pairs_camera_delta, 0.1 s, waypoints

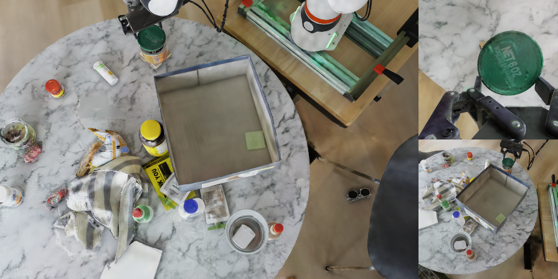R -188 -333 1236, 4 35 94, -89 44 -13, 79. Camera 1223, 0 -27 -96

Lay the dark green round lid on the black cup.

position x=+0 y=+0 z=+1 rotation rx=+0.1 ry=+0.2 rz=-0.1 grip=-40
